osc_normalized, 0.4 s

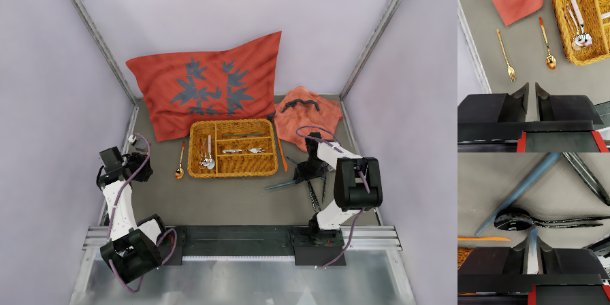R 237 -269 20, -3 0 -100, -97 -24 3, 14. L 236 355 137, 68 -19 -71, -26 -97 1, 15. Camera -165 -2 963, 50 4 -86, 0 -100 -4

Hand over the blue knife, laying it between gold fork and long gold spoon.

[0.019, -0.001, 0.406, 0.000, -0.009, 0.000, 1.00, 0.000, 0.000, 0.000, 0.000, 0.000, 0.000, 0.66]
